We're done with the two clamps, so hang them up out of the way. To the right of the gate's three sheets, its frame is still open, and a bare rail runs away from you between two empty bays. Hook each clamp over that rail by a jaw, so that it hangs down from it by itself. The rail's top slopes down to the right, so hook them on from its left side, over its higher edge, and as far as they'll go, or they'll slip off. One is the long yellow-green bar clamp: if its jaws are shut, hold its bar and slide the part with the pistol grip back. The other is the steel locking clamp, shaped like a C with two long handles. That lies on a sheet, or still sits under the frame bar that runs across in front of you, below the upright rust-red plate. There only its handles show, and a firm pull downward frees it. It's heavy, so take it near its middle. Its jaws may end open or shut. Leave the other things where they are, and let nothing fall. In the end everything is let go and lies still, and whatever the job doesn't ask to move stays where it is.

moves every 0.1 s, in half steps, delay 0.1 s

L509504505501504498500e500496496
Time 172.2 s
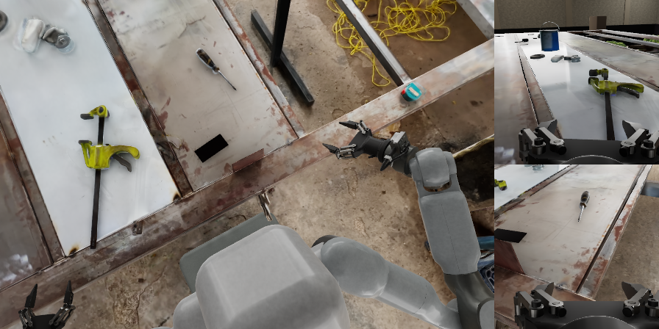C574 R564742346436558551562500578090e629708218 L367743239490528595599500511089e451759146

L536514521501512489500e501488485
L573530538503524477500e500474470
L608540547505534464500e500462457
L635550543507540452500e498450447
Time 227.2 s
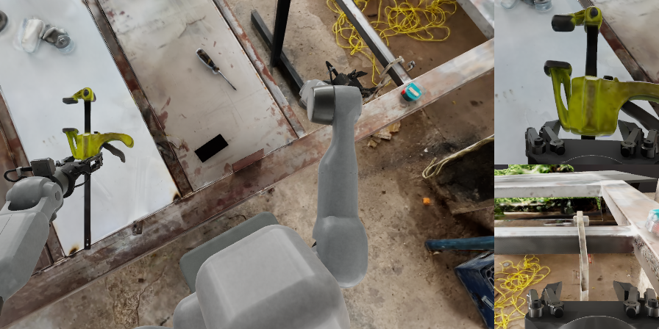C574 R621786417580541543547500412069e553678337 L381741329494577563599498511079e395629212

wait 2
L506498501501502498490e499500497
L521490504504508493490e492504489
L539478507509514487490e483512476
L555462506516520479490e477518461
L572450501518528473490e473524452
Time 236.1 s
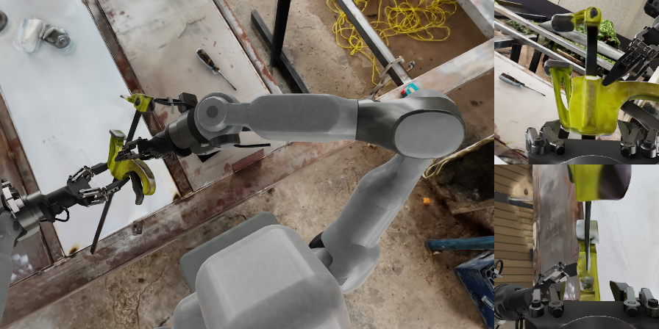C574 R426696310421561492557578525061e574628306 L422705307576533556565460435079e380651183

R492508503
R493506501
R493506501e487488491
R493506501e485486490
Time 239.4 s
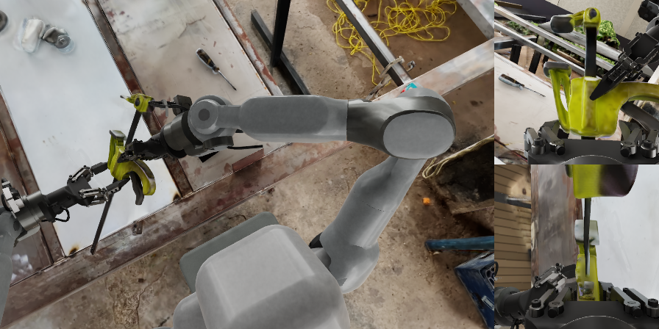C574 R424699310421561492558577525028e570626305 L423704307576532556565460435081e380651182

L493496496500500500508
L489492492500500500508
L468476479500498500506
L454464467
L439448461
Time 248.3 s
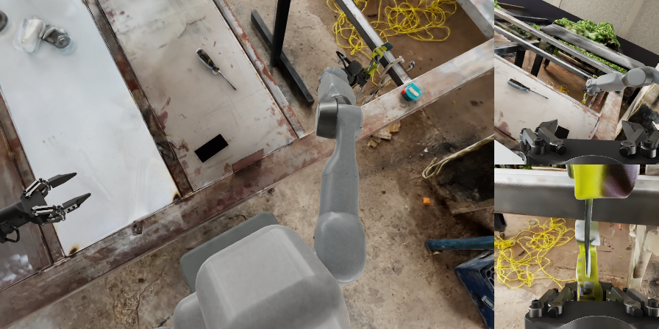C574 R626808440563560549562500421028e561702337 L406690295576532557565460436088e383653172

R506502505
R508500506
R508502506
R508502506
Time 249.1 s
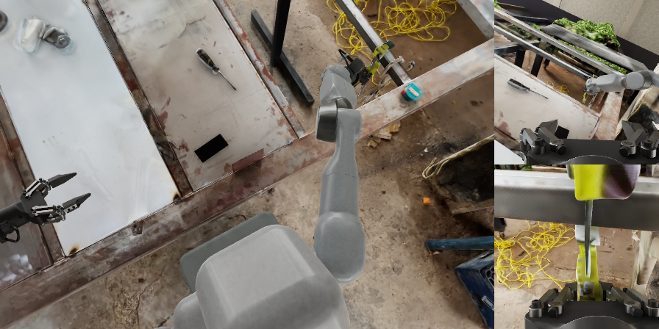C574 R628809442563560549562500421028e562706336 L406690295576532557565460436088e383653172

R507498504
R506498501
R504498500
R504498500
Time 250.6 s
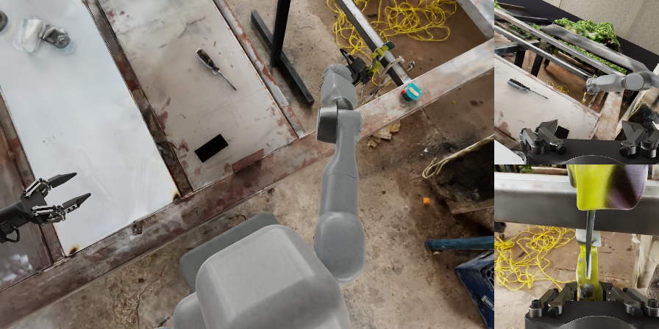C574 R630809442563560549561500421028e563708336 L406690295576532557565460436088e383653172

R496518500
R492520498
R491518500
R489516499500498500516
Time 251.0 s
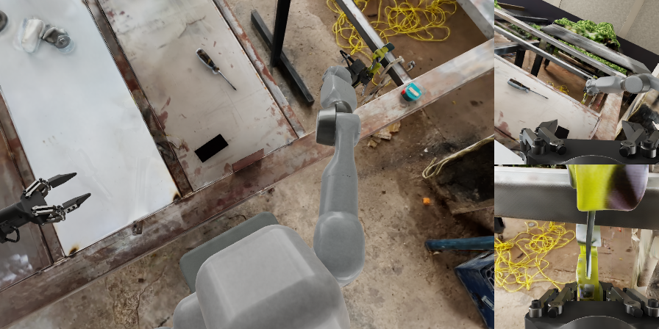C574 R630811443564559550561500421028e563710335 L406690295576532557565460436088e383653172

R488516496499498502516
R485512490499498502523
R482506486499500502514
R464488474496500503507
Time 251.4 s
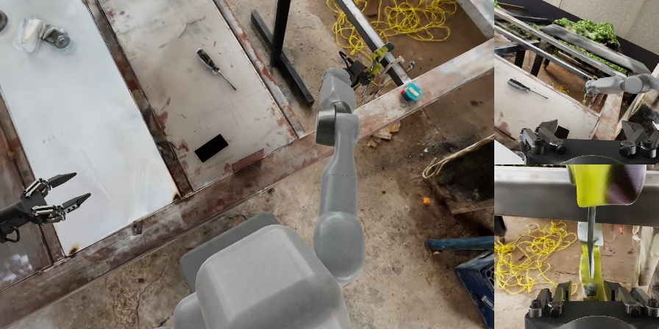C574 R630811442564558550561501421050e562707336 L406690295576532557565460436088e383653172

R448474466
R434460461
R432452458
R428436456
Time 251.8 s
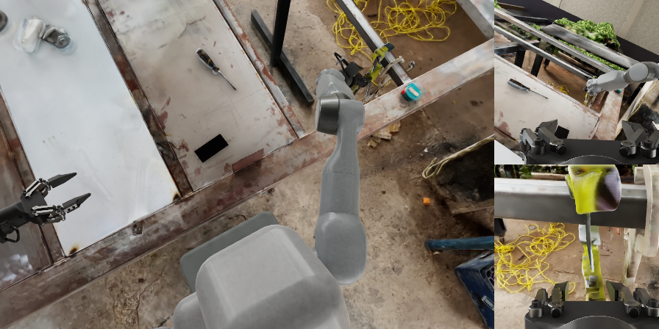C574 R621802435565558550561500421051e560690337 L406690295576532557565460436088e383653172

R426422452
R437432460
R449450471
R471478483
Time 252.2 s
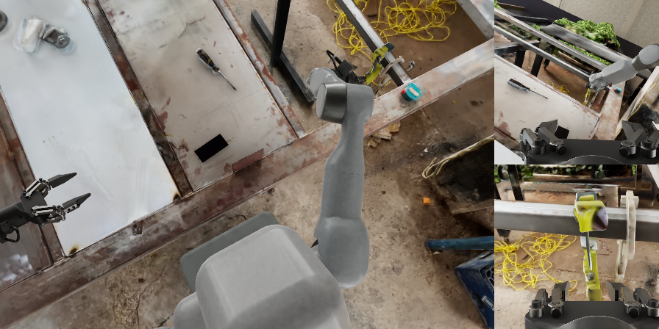C574 R611788428564558550561501421051e558673336 L406690295576532557565460436088e383653172

R484496492
R492506494
R492508494
R492508494
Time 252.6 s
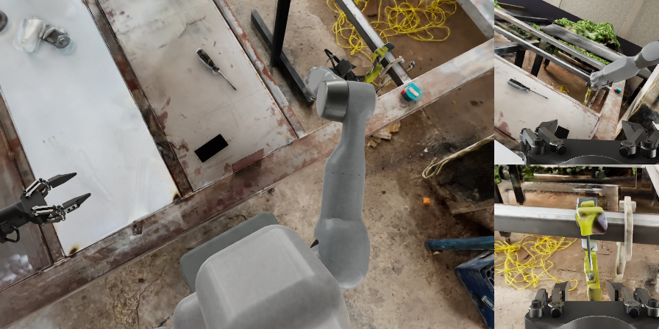C574 R610787427564559550561501421051e557669335 L406690295576532557565460436088e383653172

R496506495e507500499
R497504496e509500500
hold
hold
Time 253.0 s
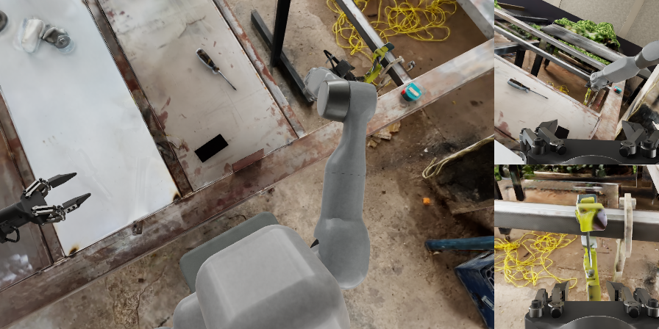C574 R610788426563559550562500421051e558669335 L406690295576532557565460436088e383653172

hold
hold
hold
hold
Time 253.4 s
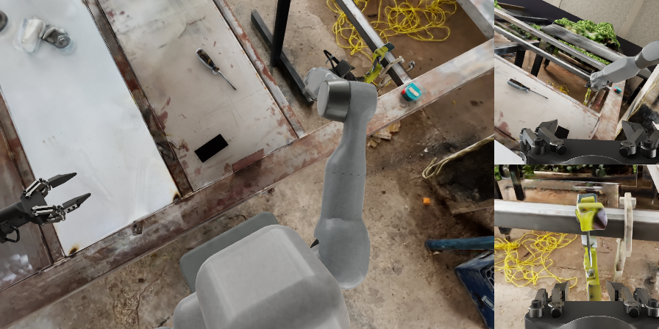C574 R609788426563559550562500421051e558669335 L406690295576532557565460436088e383653172

hold
hold
hold
hold
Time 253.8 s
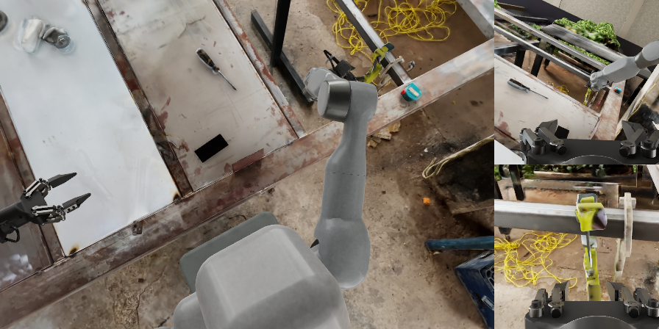C574 R609788426563559550562500421051e558669335 L406690295576532557565460436088e383653172

hold
hold
hold
hold
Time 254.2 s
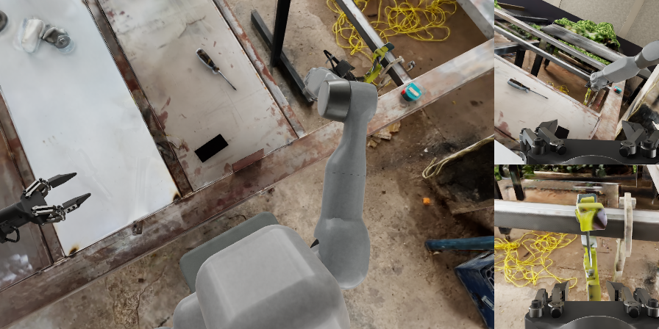C574 R609788426563559550562500421051e558669335 L406690295576532557565460436088e383653172

done
